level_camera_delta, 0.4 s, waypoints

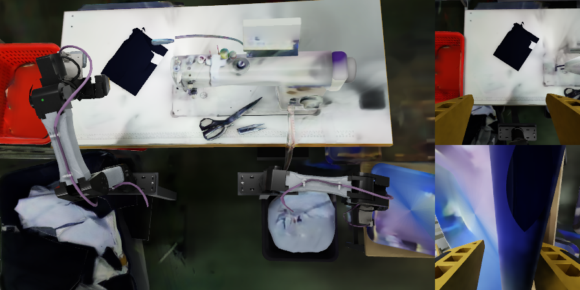R 502 1640 59, 62 77 -15, -76 64 11, 56. L -491 1055 400, -1 88 48, 100 1 1, 93. Camera 1679, -9 98 19, 100 9 0

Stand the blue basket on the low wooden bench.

R499501501500499501501 L500502502500501500500
